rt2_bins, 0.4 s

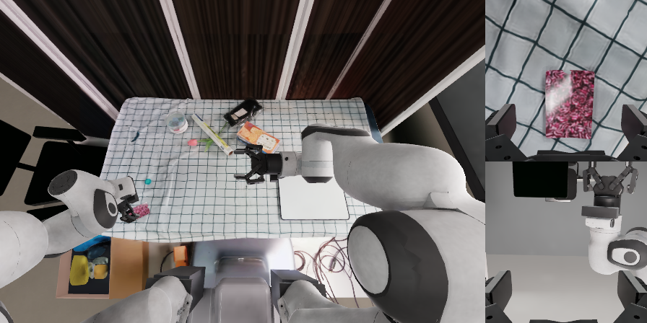R 448 8 242, -4 100 3, -100 -4 -3, 83. L 318 417 83, 1 -2 -100, -88 -48 0, 83. Camera 186 -22 865, 40 1 -92, 3 -100 0

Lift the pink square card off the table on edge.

0 128 128 128 128 128 129 7 128 144 105 129 127 126 8
